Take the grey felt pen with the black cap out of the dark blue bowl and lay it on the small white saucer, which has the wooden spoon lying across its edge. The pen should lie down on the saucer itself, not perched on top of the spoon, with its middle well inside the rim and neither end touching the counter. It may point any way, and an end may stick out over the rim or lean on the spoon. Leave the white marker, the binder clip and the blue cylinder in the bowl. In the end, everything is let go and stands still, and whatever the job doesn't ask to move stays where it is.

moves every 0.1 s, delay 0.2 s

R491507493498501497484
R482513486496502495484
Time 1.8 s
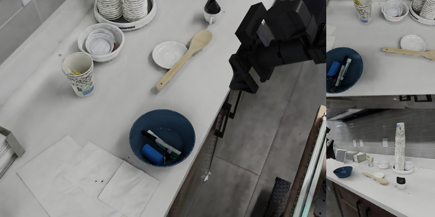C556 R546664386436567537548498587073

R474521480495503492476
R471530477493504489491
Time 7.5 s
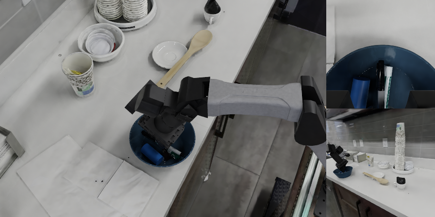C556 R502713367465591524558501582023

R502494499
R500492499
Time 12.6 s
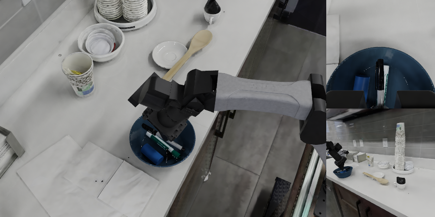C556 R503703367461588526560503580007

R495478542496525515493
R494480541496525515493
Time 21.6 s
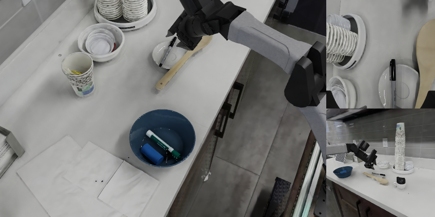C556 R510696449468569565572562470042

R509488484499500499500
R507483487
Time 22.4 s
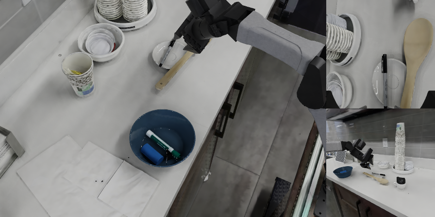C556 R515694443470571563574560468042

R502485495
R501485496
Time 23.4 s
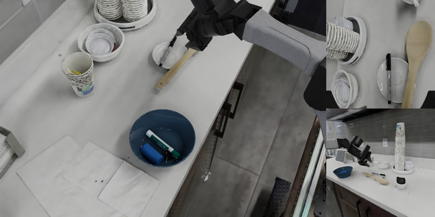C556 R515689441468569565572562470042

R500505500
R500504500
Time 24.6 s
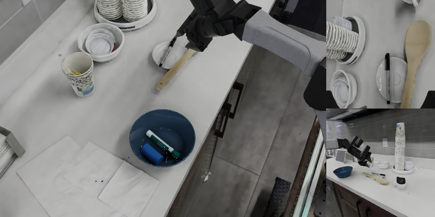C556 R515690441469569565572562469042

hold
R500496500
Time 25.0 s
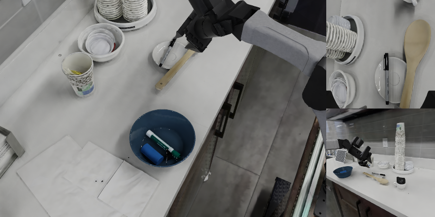C556 R515691441469570564573561469042

done
